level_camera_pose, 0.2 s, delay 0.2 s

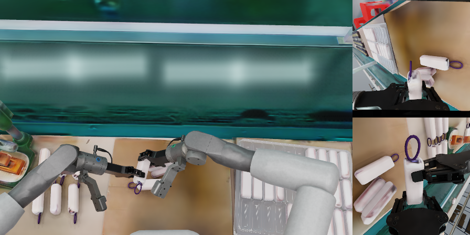R -95 1053 364, -66 74 12, -72 -67 17, 36. L -116 1052 312, 75 67 0, -66 74 12, 28. Camera 1197, 1 89 45, 100 -1 0
R476763341434574512428433517036 L471763328575567500434574512028

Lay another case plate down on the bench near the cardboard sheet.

R480760341434574512428433517050 L471763328575566500434574512000
